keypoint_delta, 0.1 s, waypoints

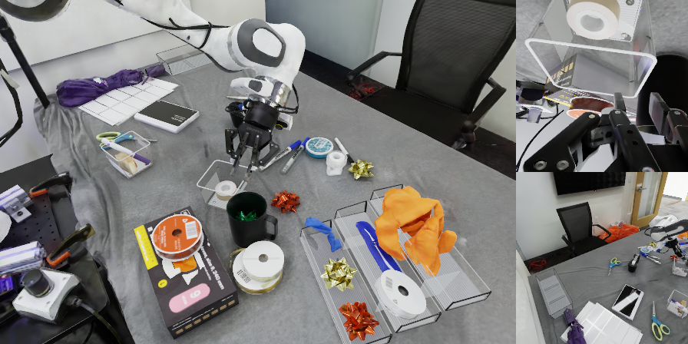R -67 506 554, -38 66 -65, 91 14 -39, 30. Camera 609, -4 67 74, 100 5 0

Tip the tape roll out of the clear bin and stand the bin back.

R498522494499503503508504500
